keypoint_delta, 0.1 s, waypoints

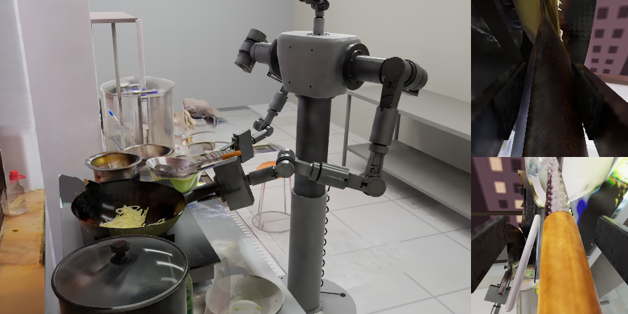R -56 824 2270, -74 22 -64, 14 98 17, 72. L -125 692 1521, -92 36 17, -35 -93 8, 34. Base. Head -15 48. Camera 969, 0 34 94, 100 0 0

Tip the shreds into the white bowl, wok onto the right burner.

R500501500499494500500503501 L500496499512533499489471504 B500500499 E500499
